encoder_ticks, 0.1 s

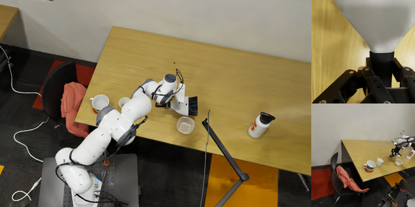R joints -59 47 15 -83 -13 129 -123, 485 -529 140, 0 1 -100, -99 17 0, 36. Camera -403 -391 1928, 45 -3 -89, -7 -100 0
1374,2587,2217,1103,1904,3512,653,36

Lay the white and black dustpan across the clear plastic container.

1353,2536,2192,1030,1915,3550,715,0
